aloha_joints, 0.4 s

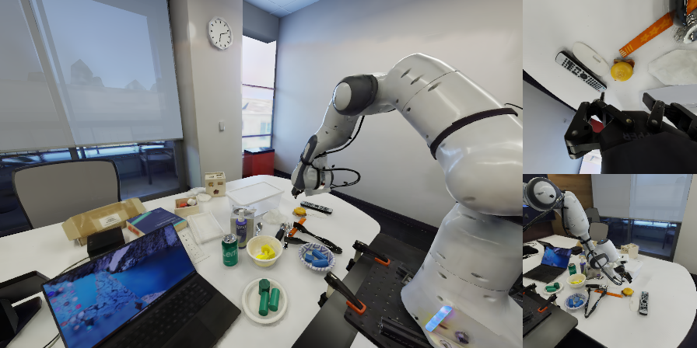R joints -19 51 -8 -110 15 188 -12, 606 -353 128, 35 -29 -89, 47 87 -10, 86. Camera 87 492 612, 67 -65 -34, -69 -73 3
[-0.337, 0.898, -0.143, -1.912, 0.256, 3.279, -0.210, 0.98]

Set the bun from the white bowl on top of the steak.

[-0.341, 0.867, -0.138, -1.936, 0.250, 3.244, -0.217, 0.98]
